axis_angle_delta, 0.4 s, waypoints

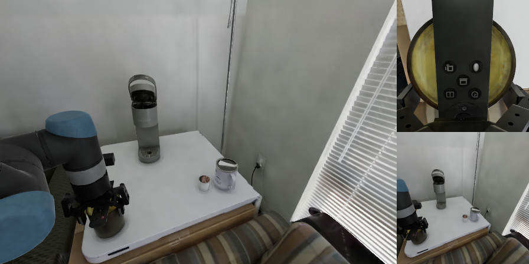R 461 36 84, 0 0 -100, 77 -64 0, 85. Camera 337 -334 521, 76 46 -46, 54 -84 4

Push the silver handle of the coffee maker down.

position: 0.1 -0.4 8.2; rotation: 0.73 -0.64 -0.26 1.7; gripper: 8.5
